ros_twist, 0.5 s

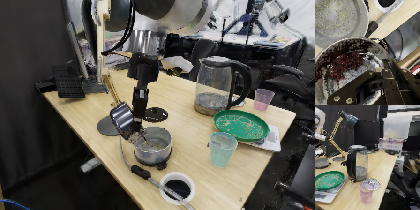R 502 339 157, -16 36 -92, -80 50 33, 9. Camera 209 526 406, 66 -58 -49, -67 -74 -2

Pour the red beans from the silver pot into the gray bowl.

twist: {linear: {x: 0.000, y: -0.001, z: 0.002}, angular: {x: 0.00, y: 0.00, z: 0.00}}
gripper: {position: 0.000}
